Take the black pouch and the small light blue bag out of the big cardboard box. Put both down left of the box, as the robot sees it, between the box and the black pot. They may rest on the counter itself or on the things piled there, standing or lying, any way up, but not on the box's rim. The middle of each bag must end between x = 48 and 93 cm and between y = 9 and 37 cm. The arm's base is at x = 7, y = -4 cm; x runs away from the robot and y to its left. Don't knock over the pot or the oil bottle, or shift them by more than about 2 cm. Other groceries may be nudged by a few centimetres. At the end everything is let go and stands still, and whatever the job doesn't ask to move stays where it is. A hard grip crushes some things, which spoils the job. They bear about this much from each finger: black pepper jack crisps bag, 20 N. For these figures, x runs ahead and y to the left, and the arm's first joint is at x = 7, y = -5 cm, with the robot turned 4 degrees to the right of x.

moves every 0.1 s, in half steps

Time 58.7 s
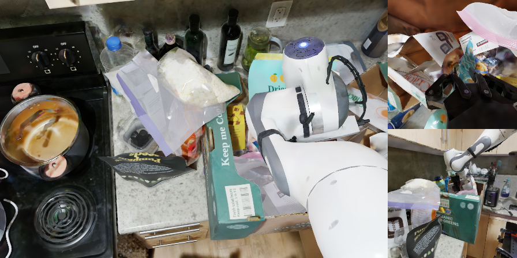C564 R582695340535593488407533486044e543590236

R522538520
R522534520500498497500
R519530520
R519528520500498497500
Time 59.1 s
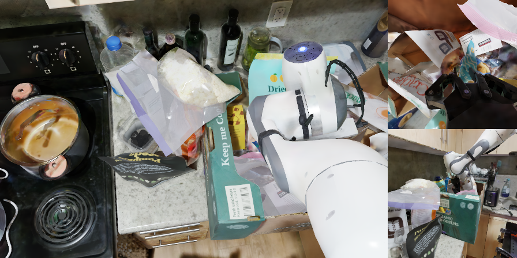C564 R584699340535593487407533486044e543591238

R519528520
R519528520
R519524520
R517518520
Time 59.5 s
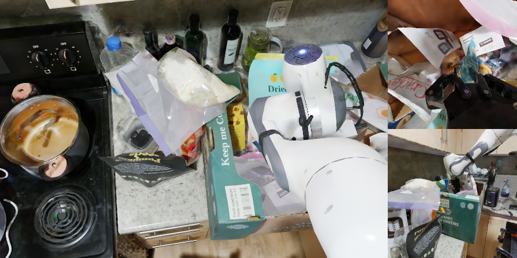C564 R585701340535593486407533486044e543592239

R515512519
R512510519
R512508519
R510508516
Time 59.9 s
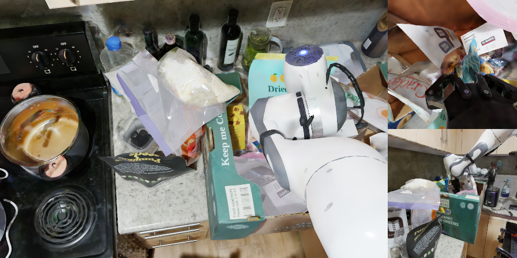C564 R586702341536593487407534486044e544593240

R505508511
R501504507
R498500504
hold
